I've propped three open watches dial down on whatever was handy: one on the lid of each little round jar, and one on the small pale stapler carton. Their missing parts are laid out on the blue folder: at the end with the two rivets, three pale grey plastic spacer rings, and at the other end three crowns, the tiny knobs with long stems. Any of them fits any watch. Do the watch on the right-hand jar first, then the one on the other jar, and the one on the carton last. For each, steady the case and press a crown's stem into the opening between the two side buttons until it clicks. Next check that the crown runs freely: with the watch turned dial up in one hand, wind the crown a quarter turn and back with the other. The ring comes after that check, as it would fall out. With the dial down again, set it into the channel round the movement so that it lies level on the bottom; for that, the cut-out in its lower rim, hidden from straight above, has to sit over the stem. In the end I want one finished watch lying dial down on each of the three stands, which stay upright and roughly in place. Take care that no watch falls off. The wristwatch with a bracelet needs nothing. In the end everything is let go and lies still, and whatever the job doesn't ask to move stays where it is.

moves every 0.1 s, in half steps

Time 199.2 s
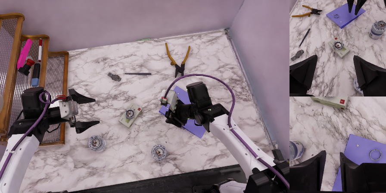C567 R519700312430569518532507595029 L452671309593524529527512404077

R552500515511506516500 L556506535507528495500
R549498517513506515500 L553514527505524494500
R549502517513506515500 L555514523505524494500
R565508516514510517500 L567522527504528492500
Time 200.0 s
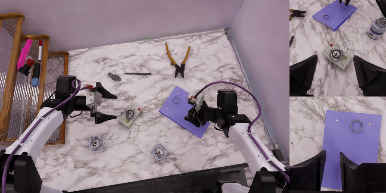C567 R543706317430560539551503586029 L469686318597525506505504400077

R552506512511508512500 L557528512503522493500
R550508512511508512500 L551530506503520493500
R552514512512508514500 L546526503503518493500
R564524512510512515500 L549530505503520491500
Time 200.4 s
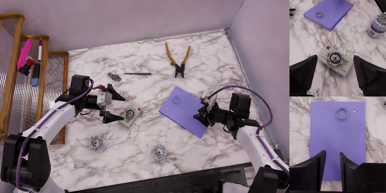C567 R554708320433556549559501580029 L475695319597526497497500400077

R549522507506508513500 L542522505503516491500
R539522507506504513500 L532516500504512492500
R531516506508500512500 L520502501506510491500
R532520504506502513500 L517498500508508490500
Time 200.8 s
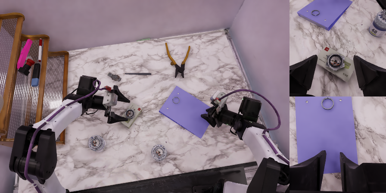C567 R563711321436553556565500576029 L478700320597525493494498400077

R533520502505504511500 L516504499506508491500
R523516501504500509500 L518502497504508492500
R514512500504498509500 L515500494503508493500
R506508501502496511500 L514498493502508492500
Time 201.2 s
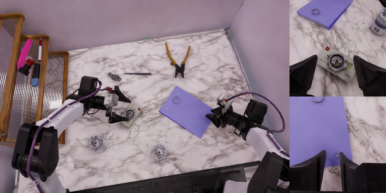C567 R569713322438551559569500573028 L479702320597525493493499400077

R504508499502496511500 L514496493502508492500
R503508498501496509500 L513494494504508492500
R506510498501498509500 L513494494504506492500
R508510497501498509500 L513496494504506492500
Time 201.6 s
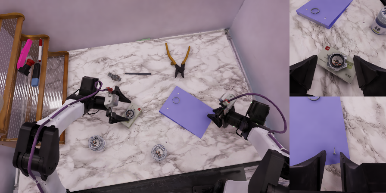C567 R571714322438550561570499571028 L479703321597525493493500400077

R506510498501498509500 L512496492502506492500
R502510496500496510500 L511498488500506493500
R494508495500496510500 L511500485495506493500
R491506494500494510500 L510500483495506493500
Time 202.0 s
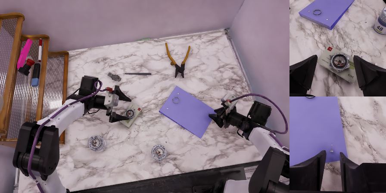C567 R572714323439550562571499571028 L479703322597525494493503400077

R489504495501494509500 L510500483495506493500
R489504495500494510500 L510500483494506495500
R491504494498494508500 L509500484494506495500
R491504494498496508500 L505500487495504496500
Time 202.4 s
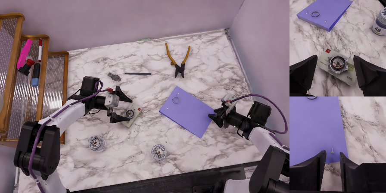C567 R572715322437548561570500571028 L481703320597522491490502400077

R494502495499496506500 L502500492
R495500496 L499500496
R498500497
hold
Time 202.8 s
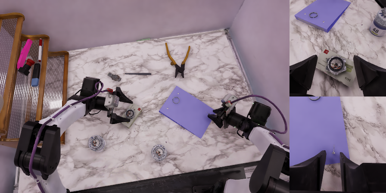C567 R571715322435546560569501573028 L481703319597521490490501401077

hold
hold
hold
hold
